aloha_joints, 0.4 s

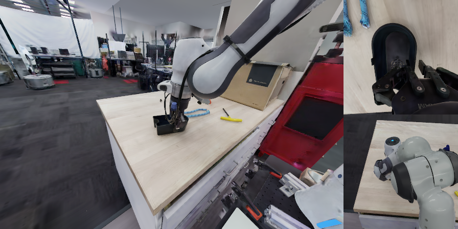R joints 25 13 -2 -132 -7 149 -45, 507 212 42, 11 -4 -99, -95 28 -12, 29. Camera 182 503 341, 68 -56 -47, -60 -80 8
[0.440, 0.230, -0.027, -2.306, -0.125, 2.606, -0.790, 0.33]

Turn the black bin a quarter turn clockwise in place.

[0.440, 0.232, -0.028, -2.305, -0.129, 2.609, -0.782, 0.00]
